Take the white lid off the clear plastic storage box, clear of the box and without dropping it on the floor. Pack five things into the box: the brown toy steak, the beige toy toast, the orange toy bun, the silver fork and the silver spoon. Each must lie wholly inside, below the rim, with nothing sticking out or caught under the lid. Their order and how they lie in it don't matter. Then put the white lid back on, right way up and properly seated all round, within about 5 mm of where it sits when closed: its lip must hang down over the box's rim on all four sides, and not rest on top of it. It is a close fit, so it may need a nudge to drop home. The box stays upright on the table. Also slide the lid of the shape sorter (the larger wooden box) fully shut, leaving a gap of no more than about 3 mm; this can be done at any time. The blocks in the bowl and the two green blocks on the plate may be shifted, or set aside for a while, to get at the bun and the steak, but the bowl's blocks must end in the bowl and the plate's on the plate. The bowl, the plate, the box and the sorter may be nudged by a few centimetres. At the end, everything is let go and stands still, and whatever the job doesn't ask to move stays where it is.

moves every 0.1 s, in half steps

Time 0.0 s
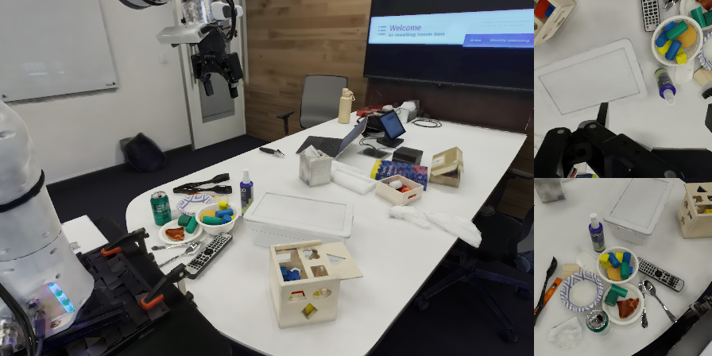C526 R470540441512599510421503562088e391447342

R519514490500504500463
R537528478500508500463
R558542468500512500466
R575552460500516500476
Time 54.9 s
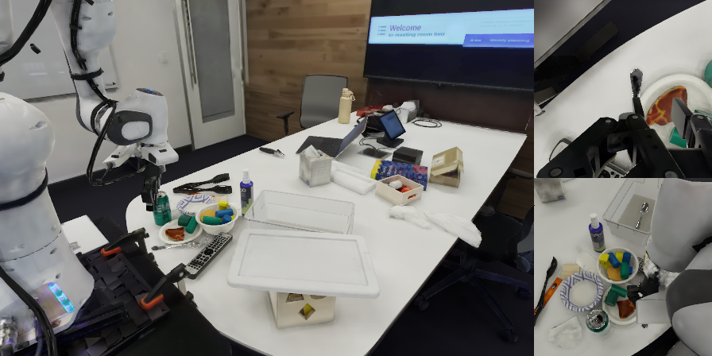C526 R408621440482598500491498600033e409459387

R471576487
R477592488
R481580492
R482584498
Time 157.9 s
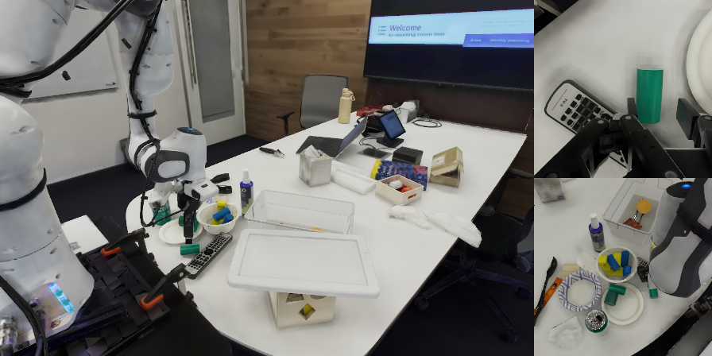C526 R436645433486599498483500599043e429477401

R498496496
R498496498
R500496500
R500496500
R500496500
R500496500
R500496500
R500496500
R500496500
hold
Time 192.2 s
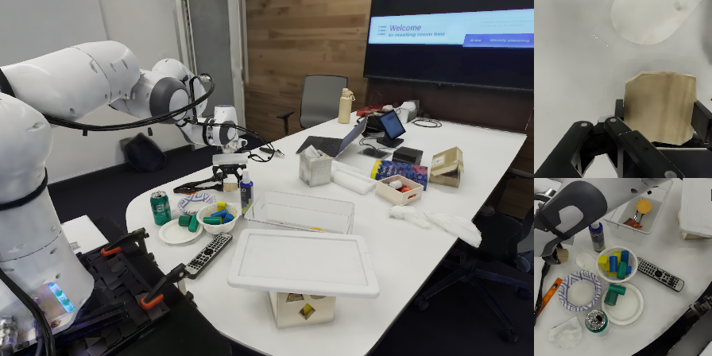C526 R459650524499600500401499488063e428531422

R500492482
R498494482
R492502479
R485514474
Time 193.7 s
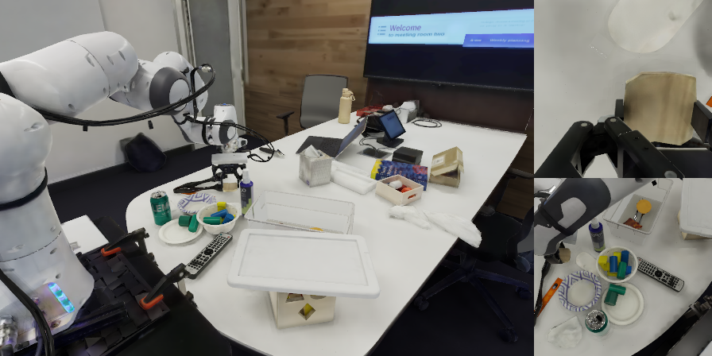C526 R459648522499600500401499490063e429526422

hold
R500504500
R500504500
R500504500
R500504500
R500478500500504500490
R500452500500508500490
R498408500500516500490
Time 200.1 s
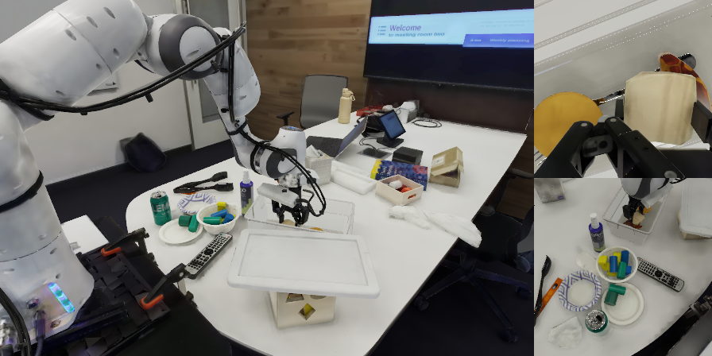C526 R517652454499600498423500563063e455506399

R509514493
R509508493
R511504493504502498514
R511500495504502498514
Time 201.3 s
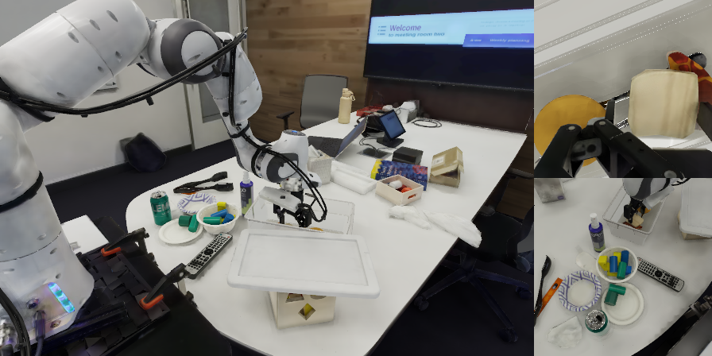C526 R518654453499600501423499564077e456507398

R496498500
R496496502
R498496502
R498496502
R498496502
R498496500
R500496500
R500496500
R500496500
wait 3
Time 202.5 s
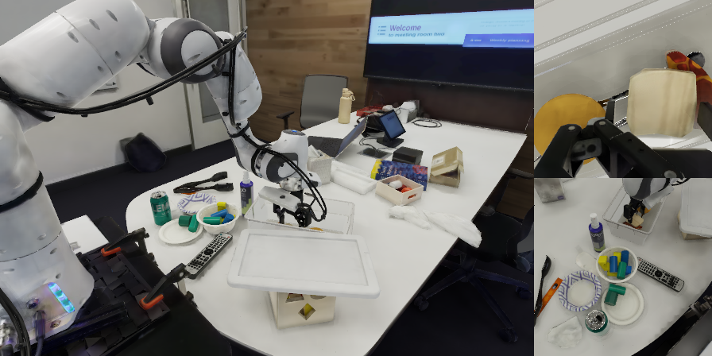C526 R518654453499600501423499564077e456507398

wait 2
R498474498
R498446498
R498402498
R496368498
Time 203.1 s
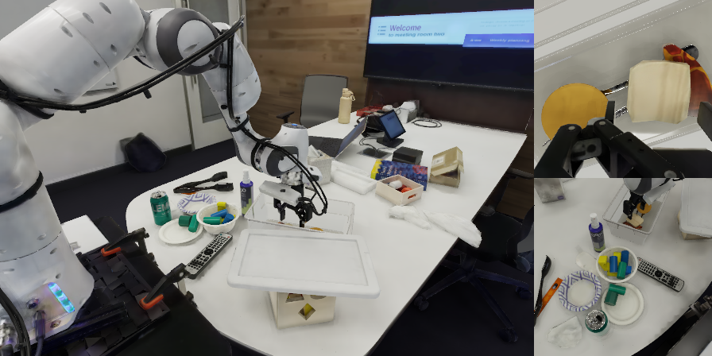C526 R519646454500600502423499564077e455501397

R491344493498498502460
R487332491496496504460
R483332486496492504460
R484336484496490504467
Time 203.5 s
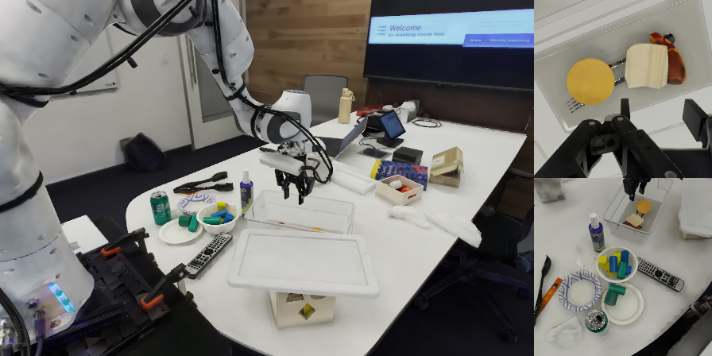C526 R520625455500600502423499563054e450488393

R478362459496488502477
R472388437496486502487
R474464437496490502500
R482528446496492502500
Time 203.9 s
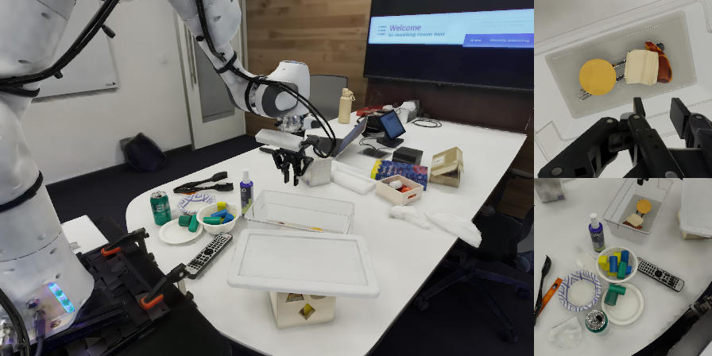C526 R517606451500600502419499559031e443474386

R490578461496496502500
R500578480
R509588493
R518592500
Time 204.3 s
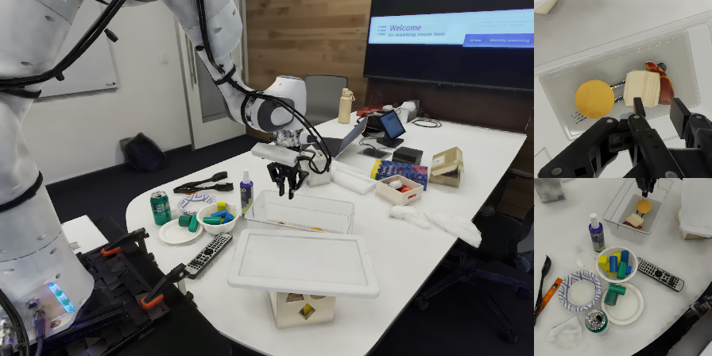C526 R513616446498600500419498558031e445477387

R522600504
R524586504
R527588507
R529586509
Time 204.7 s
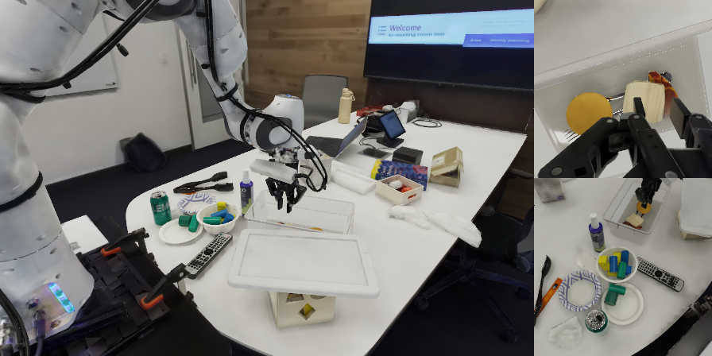C526 R512627445497600500419498558031e448482390

R531584511
R531580511
R531566509
R531556509
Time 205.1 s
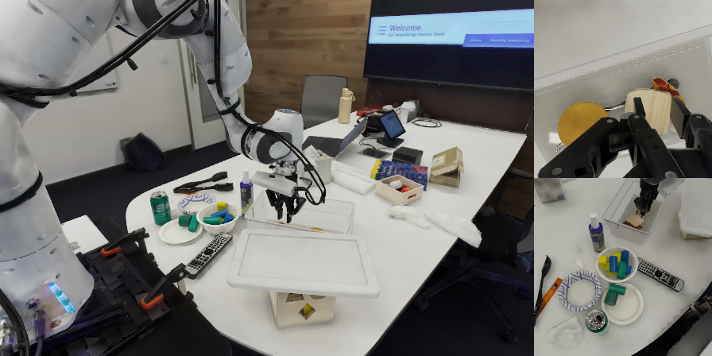C526 R512637445497600500419498558031e451489392

R531548509
R529542509
R529540509
R527538507
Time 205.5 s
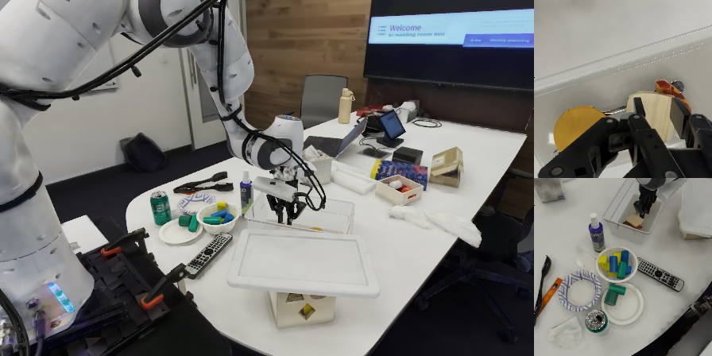C526 R512641445497600500419498558031e453492393

R527538507
R527538507
R527536507
R525530507
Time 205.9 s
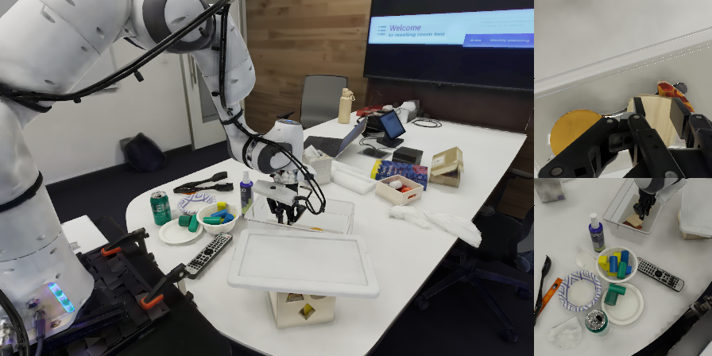C526 R512644445497600500419498558031e454494394

R525524507
R525520507
R525516507
R526516505
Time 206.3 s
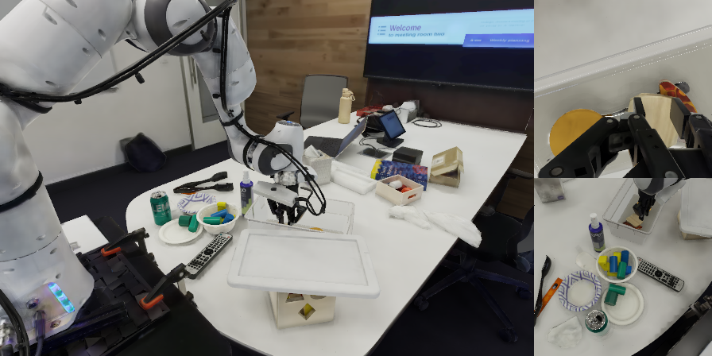C526 R513645446498600500419498558031e454495394

R522516504
R516514502
R508508503
R502502502
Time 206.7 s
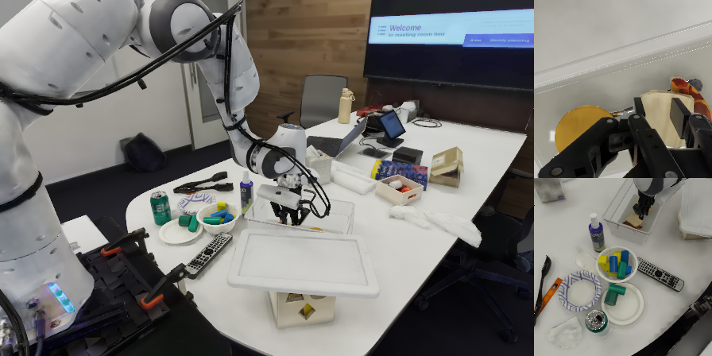C526 R516647446499600500418499557031e455498394

R498498504
R496496502
R496496502
R496496500
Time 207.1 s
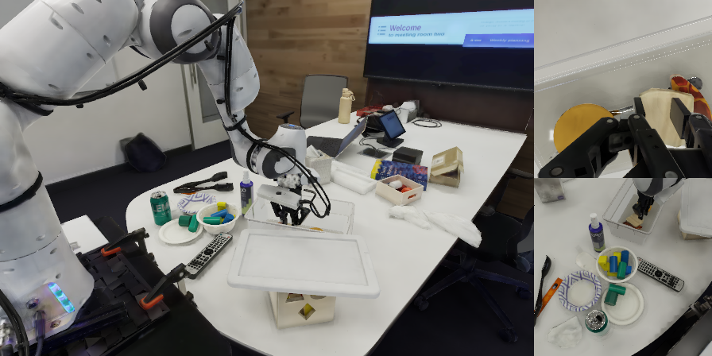C526 R516647446499600500418499557031e455498395

R496496500
R496496498
R496496498
R498496498
R498496498
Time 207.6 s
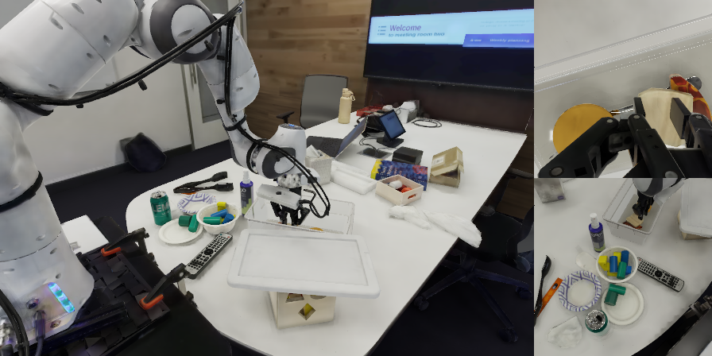C526 R516647447499600500418499557031e455498395

R498496498
R498496498
R498496498
R496496498
R496496498
R496498498
R496498496
R496498496
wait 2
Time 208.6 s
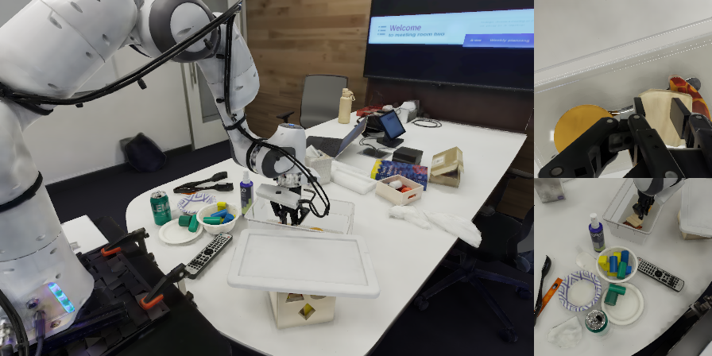C526 R516647446499600500418499558031e455498394

hold
hold
hold
R500476502
R500450502
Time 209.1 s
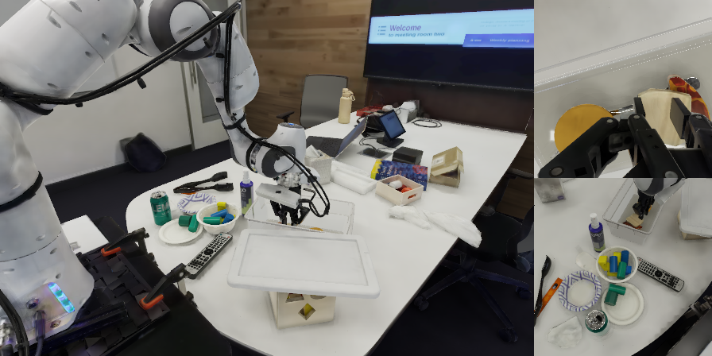C526 R516646446499600500418499558031e455496394

R500408500
R496374498500502502500
R493350493498510502500
R489338491498516504500
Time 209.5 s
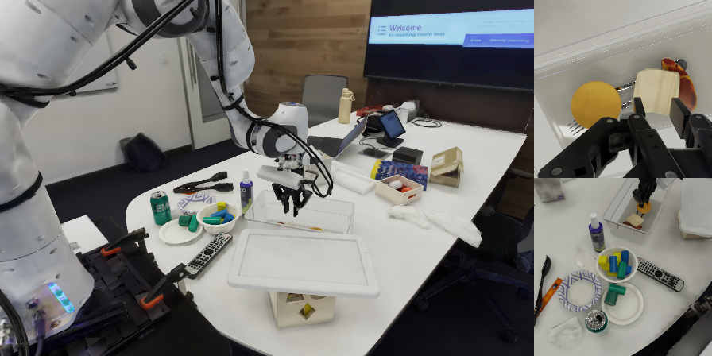C526 R518629448500600501420500559031e451486390

R474340501498522504500
R463348512498526504500
R442390534498526504500
R426430551500524504500
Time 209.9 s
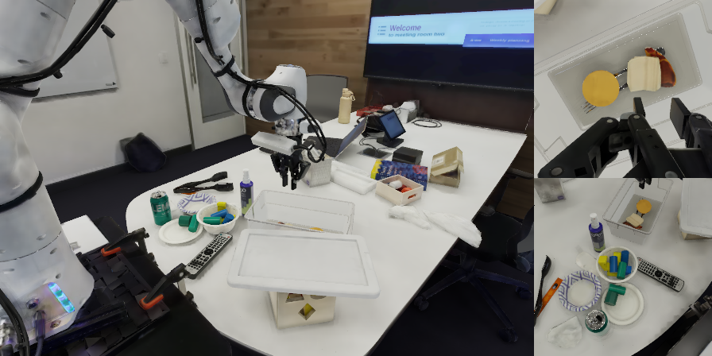C526 R514607450500600501427500568031e443474386

R419464562500522504500
R439488546500516504500
R443498548500514504500
R442502552500516504500
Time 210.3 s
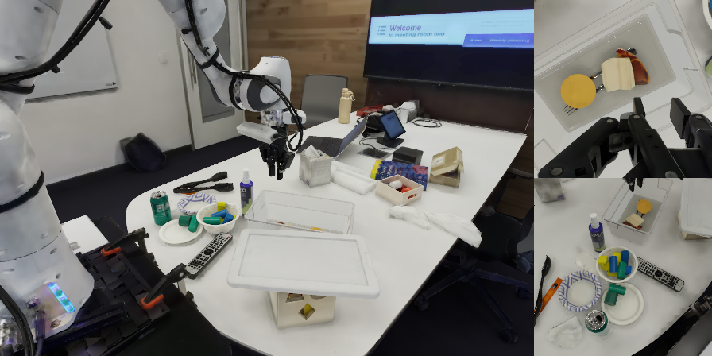C526 R504604458500600501433500574031e437471388

R437502562500516502500
R448500551500514502500
R446500557500514502500
R446502559500514502500
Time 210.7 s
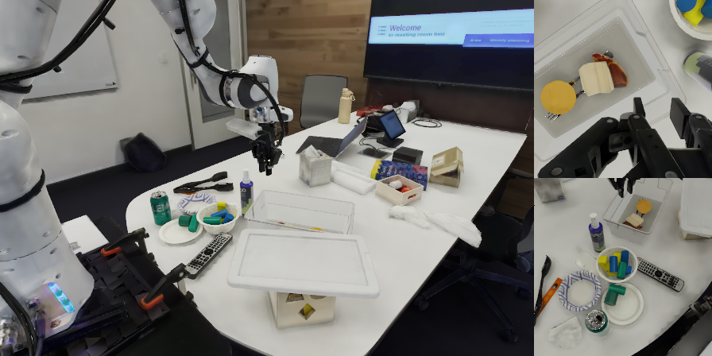C526 R497604465500600501437499577031e435471390

R439502566500516502500
R454502556500512502500
R452502559498514502500
R453502565498516502500
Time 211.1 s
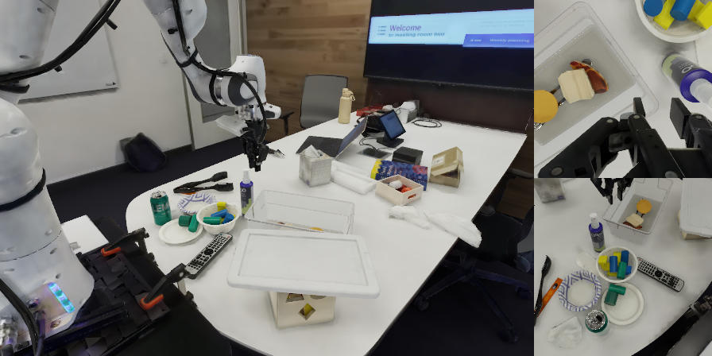C526 R487603473500600501442499582031e431471393

R446504575498516502500
R459506564498512502500
R457510566498512504500
R455512570498514504500
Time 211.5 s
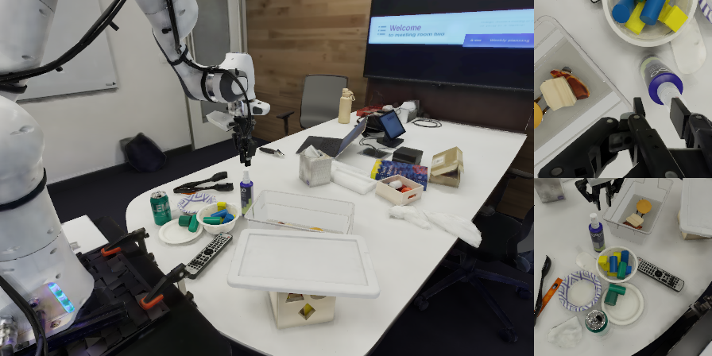C526 R478602481500600501447499585031e428471396

R449514579498516502500
R459514568500514502500
R455514570498514502500
R452514571498514504500
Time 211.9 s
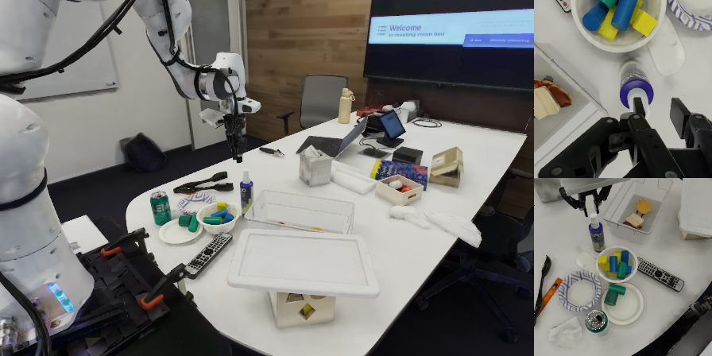C526 R471602489501600501453499588031e425473400

R445512581498516504500
R456512570498512504500
R452514571498512504500
R448514575498514504500
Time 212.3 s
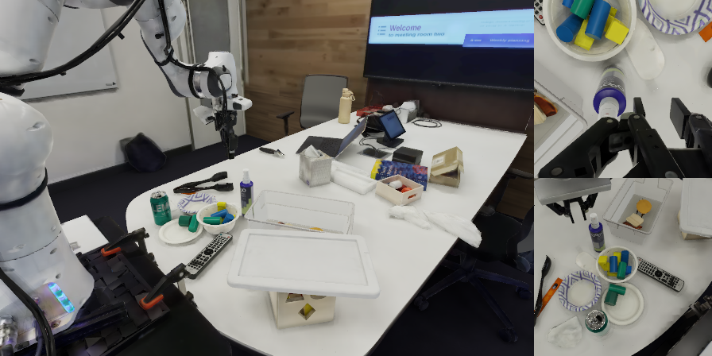C526 R463602498500600501458499591031e422476403

R441514582500516502500
R452516571500514502500
R448516573498514504500
R446516575498514504500
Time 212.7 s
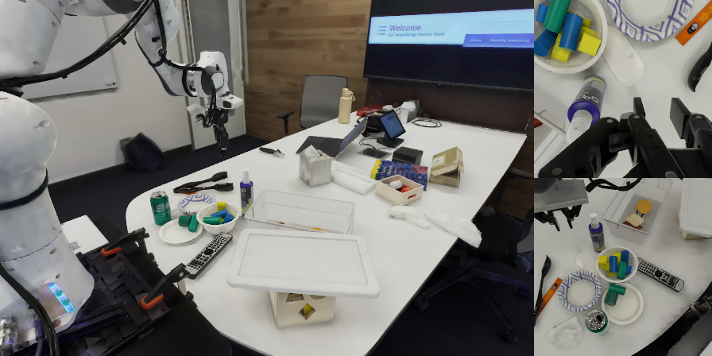C526 R455602506501600502464499593031e419479407

R439514584498516504500
R450514571498512504500
R446516573498512502500
R444516577498514502500
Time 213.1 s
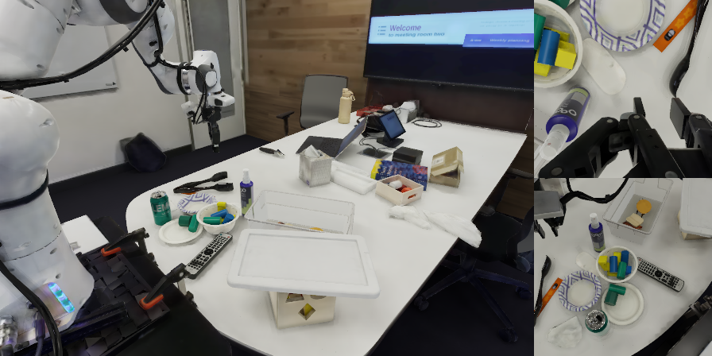C526 R448602513501600501470499595031e417482411

R437516584498516504500
R448516571498512504500
R446526575500512504500
R442536576500516502500
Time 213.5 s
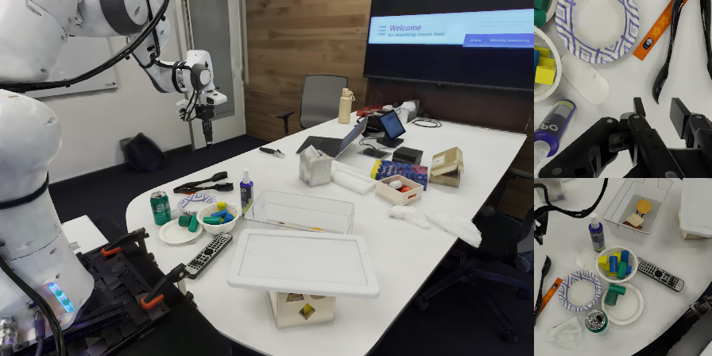C526 R440602522501600501477499597031e414488415

R435542582498518502500
R445538569498514502500
R451558561498508502500
R460576554500506504500
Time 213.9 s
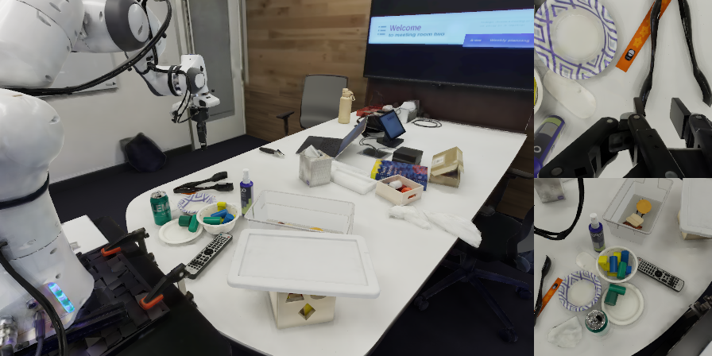C526 R433607530501600501483499599031e411496420

R462592552
R469578545
R474584537
R477590532
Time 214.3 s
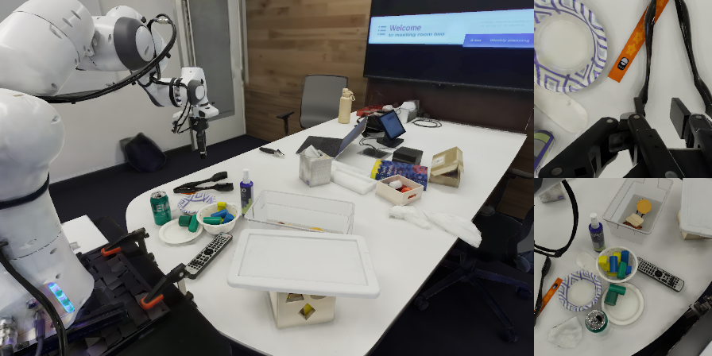C526 R431616533501600500485500599031e411505423

R479600528
R481582526
R481586528
R481584528
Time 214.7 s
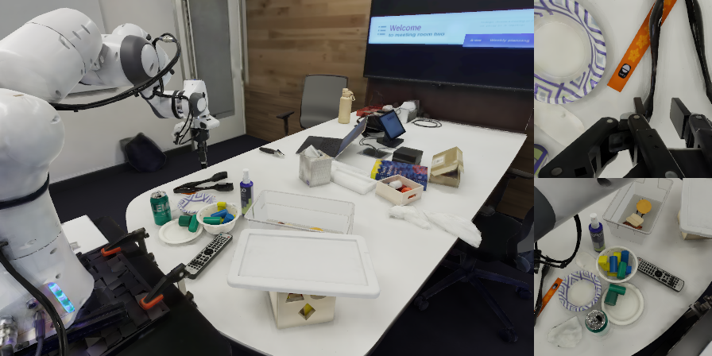C526 R430629532500600499485501599031e411514426

R483582528
R483578528
R483564528
R483556528
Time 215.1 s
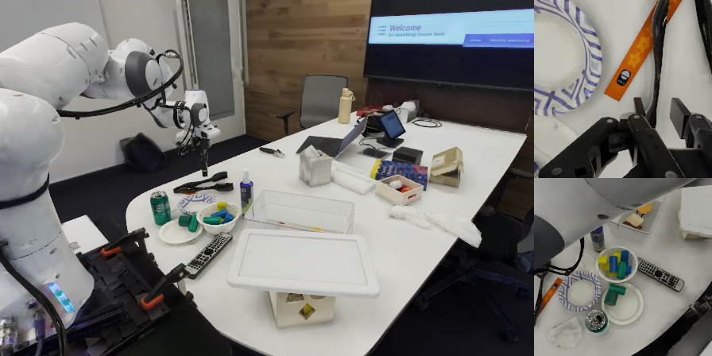C526 R430638533500600499485501599031e411522427

R483548526
R483542524
R482540522
R482538522
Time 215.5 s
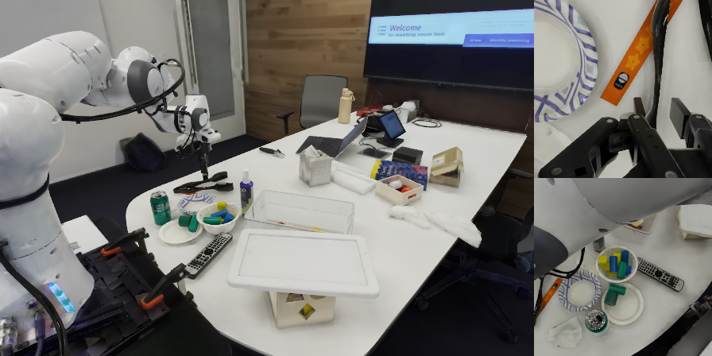C526 R430642533500600499485501599031e411526427

R482538522
R482538520
R482534520
R482528518
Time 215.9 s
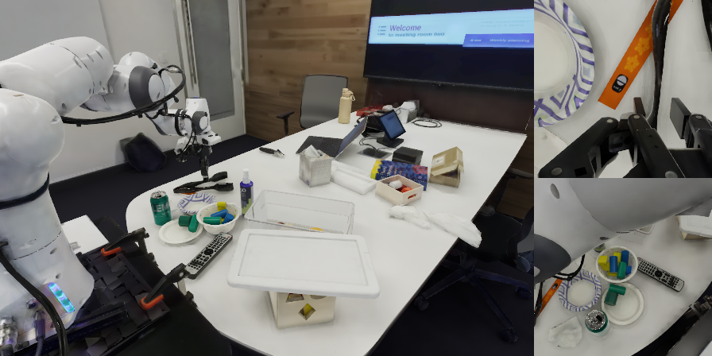C526 R430644534500600499485501599031e411529427

R482522518
R482518518
R482516516
R482516516
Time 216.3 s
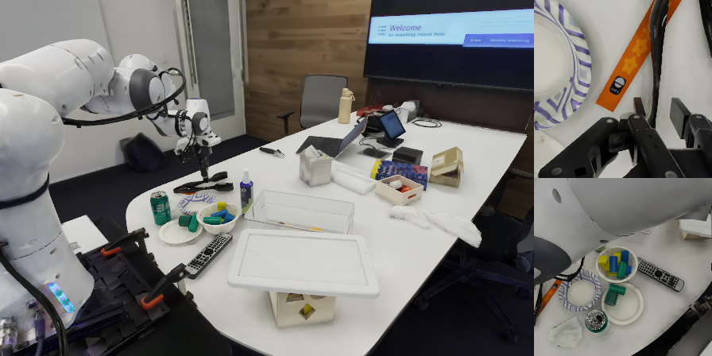C526 R430645534499600500486500599031e411531427

R484514514
R491508513
R495500512
R499496508
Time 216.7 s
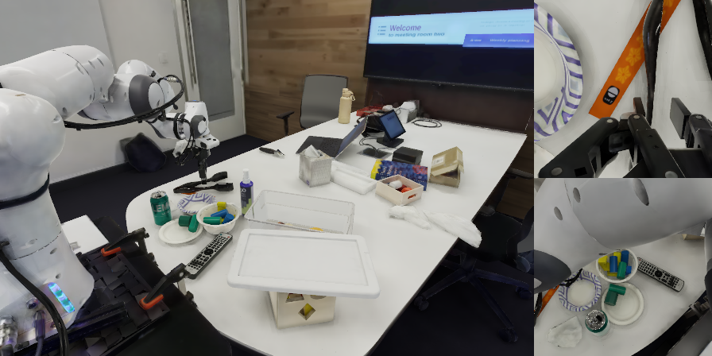C526 R428648536499600501486499599031e410534427

R504494502
R504494498
R503498494
R501498494
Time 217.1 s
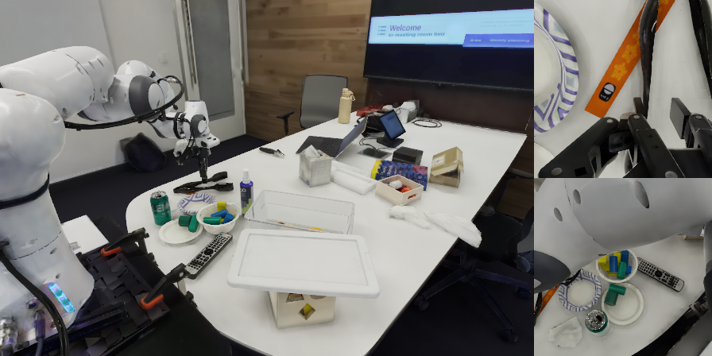C526 R428647537500600502485498599031e410534427

R501498494
R501498494
R501498494
R501498494
R501498494
R498498496
R498498496
R496498498
R496498498
R498498498
R498498498
hold
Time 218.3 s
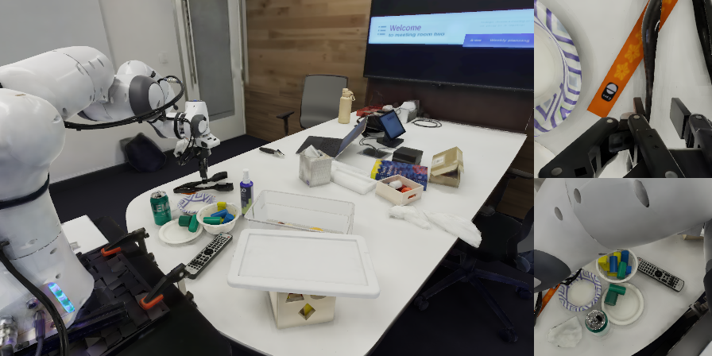C526 R428647536500600501485499599031e410534427

hold
hold
hold
hold
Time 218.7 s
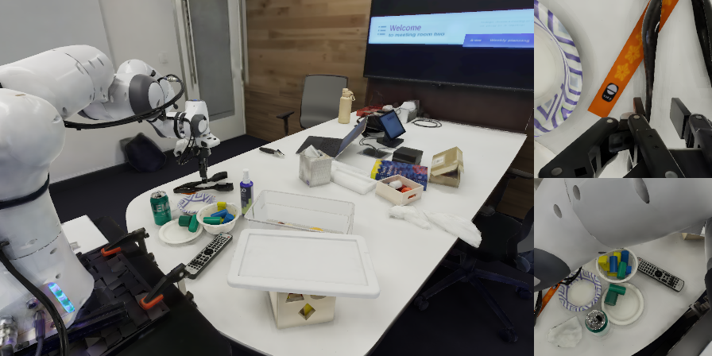C526 R428647536499600501485499599031e410534427

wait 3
R500516500500502498500
R498532500
R498544500500504498500
R498552502
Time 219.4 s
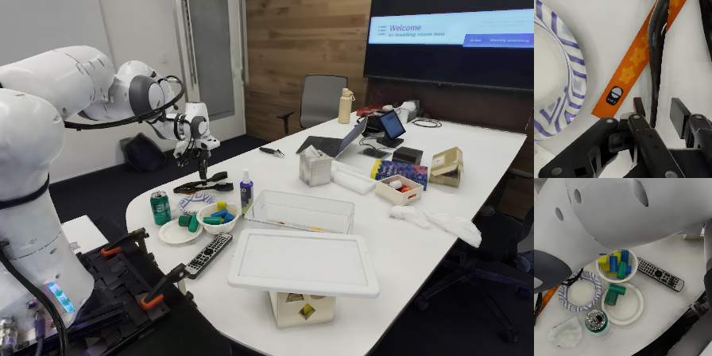C526 R428649534499600500485500599031e410535427

R499544508502506498500
R501540512502506498500
R502536516504506498500
R502530516504506498500
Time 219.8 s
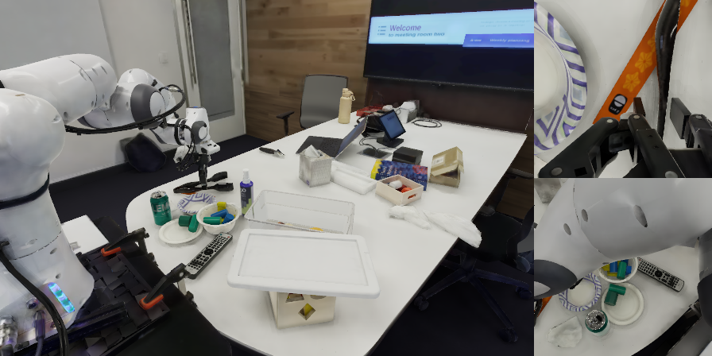C526 R428654533499600499485501599031e410540426

R502524516504506498500
R503516514504504498500
R501512514504504498500
R501510512
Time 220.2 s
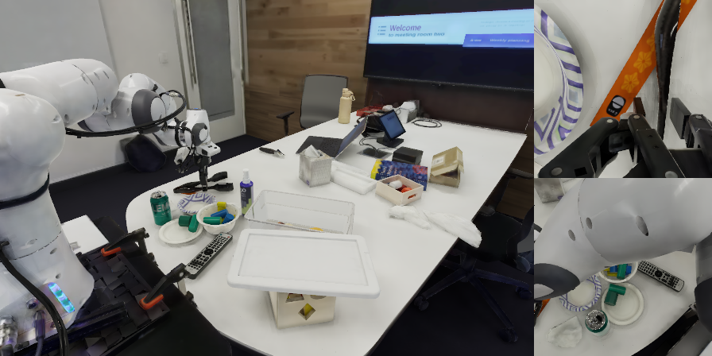C526 R428655534499600499485501599031e410542426

R501508512502504498470
R501506514504504498470
R502498520506502497473
R504488521506502497483
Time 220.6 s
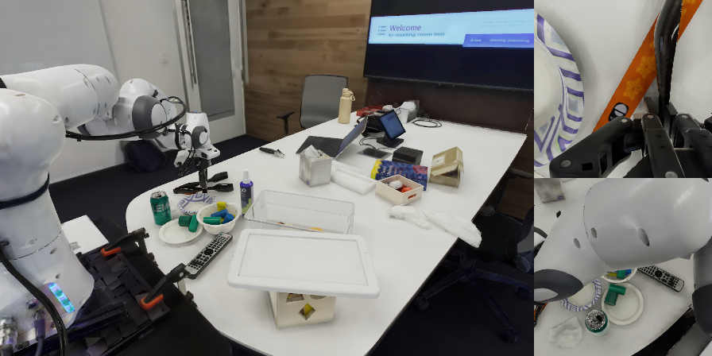C526 R428658533499600499487501599011e410546425

R504484521504500498490
R502484518504500498490e498504500
R503488512502500498490e498502500
R501492506
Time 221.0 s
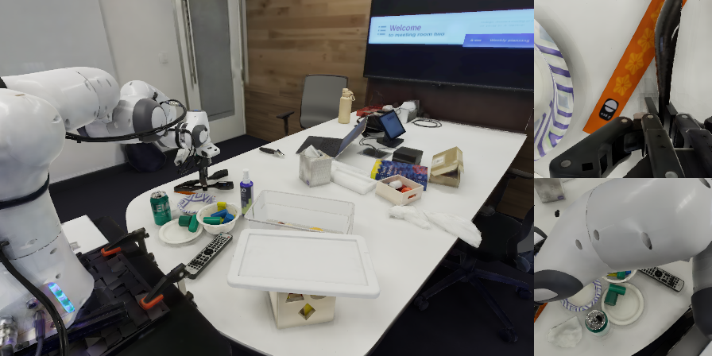C526 R428657536499600501487499599011e410548425

hold
Re500490502
Re500488504
R499500492500504498490e499466508
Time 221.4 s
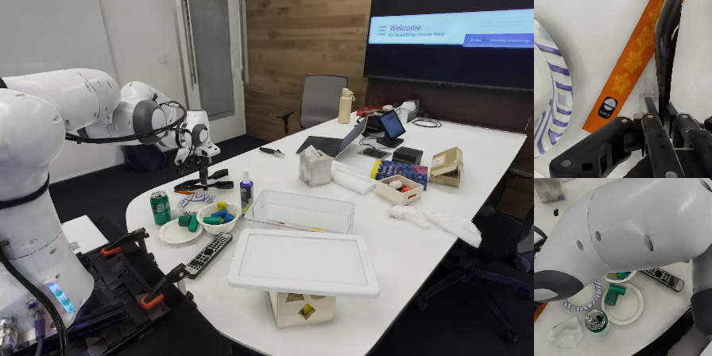C526 R428656536499600501488499599011e410548425

R497498488500508498490e499448512
R498498484500510498490
R496494479500512500490
R496490477498514500490
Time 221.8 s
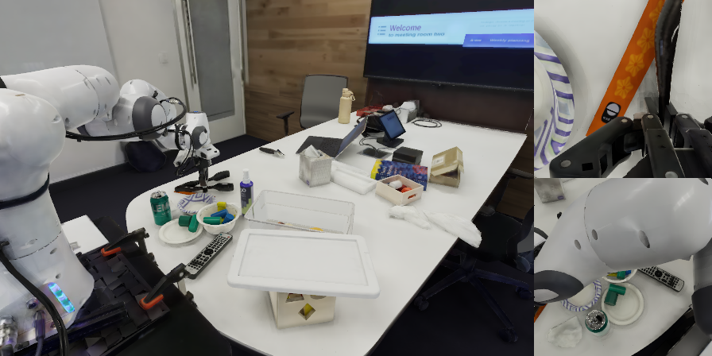C526 R428658535499600501494499600011e410546425

R495488475498514500490
R494486479500510500490
R494486483
R494488485
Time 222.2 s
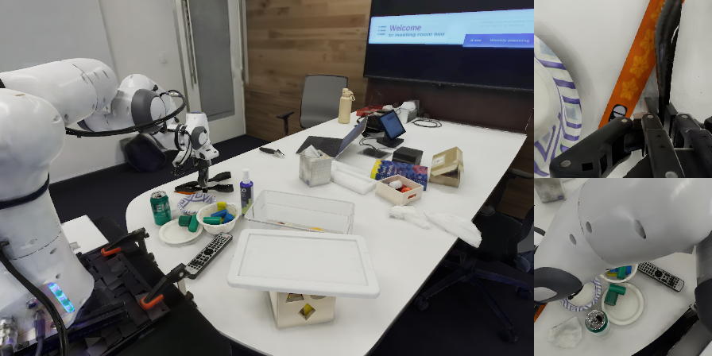C526 R428658533500600501499499600011e410541426

R493488487
R495488489500500500520
R494494485498500500520
R495504475494500501518
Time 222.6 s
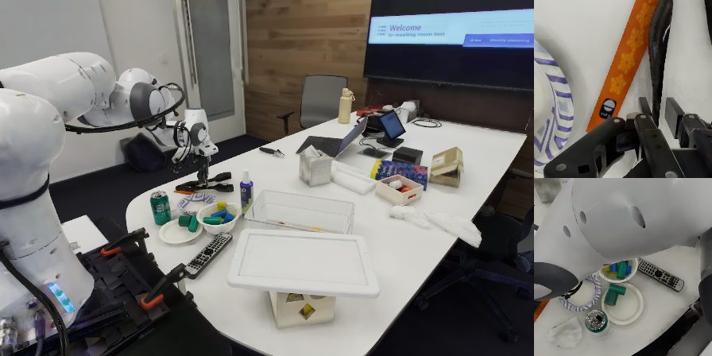C526 R428653536500600504499496600026e409538427

R495520467492500501509
R496530465492500501500
R497530472494500501500
R497520486
